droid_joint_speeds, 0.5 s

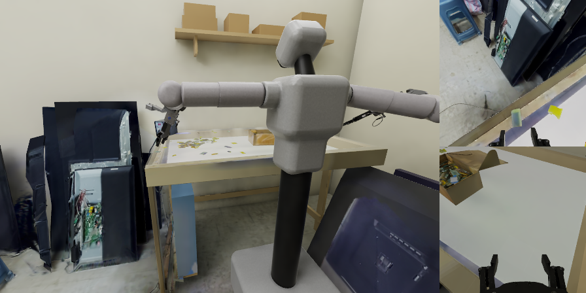R joints -75 47 84 -97 47 18 72, 257 -531 146, 71 39 -58, 48 -88 0, 70. L joints -70 90 76 -94 -145 21 69, 387 605 59, 26 40 -88, 84 -54 0, 44. Camera -667 509 314, 94 -22 -27, -23 -97 0

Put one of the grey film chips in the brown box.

[0.00, 0.00, 0.00, 0.00, 0.00, 0.00, 0.00, 0.00, 0.04, -0.04, 0.04, 0.10, 0.04, 0.02, -0.11, 0.44]
